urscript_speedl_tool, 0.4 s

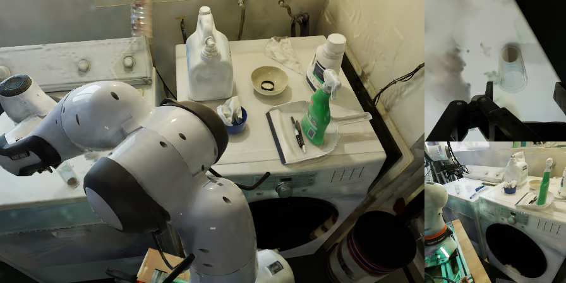R -470 785 527, -15 99 9, -49 1 -87, 72. Camera 979, -1 80 61, 100 1 0

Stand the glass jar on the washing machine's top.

speedl(in_tool([0.002, 0.000, -0.001, 0.00, 0.00, 0.00]), a=5)
rq_move(49)
